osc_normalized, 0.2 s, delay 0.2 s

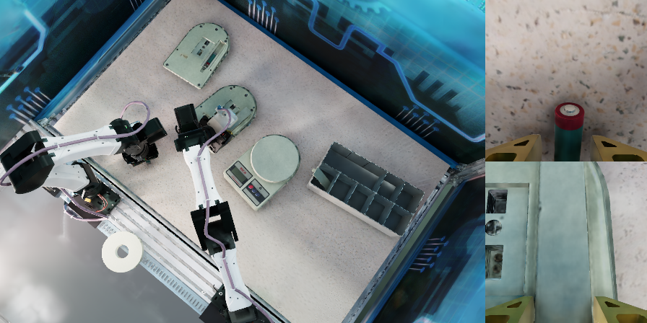R 400 83 52, 63 -13 -76, -18 -98 2, 28. L 182 233 17, 0 1 -100, 87 -49 0, 24. Camera 138 -195 1281, 17 13 -98, 62 -79 0

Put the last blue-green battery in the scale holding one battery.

[0.000, 0.000, 0.000, 0.000, 0.000, 0.000, 0.48, 0.001, 0.005, 0.044, 0.002, 0.002, -0.027, 0.48]
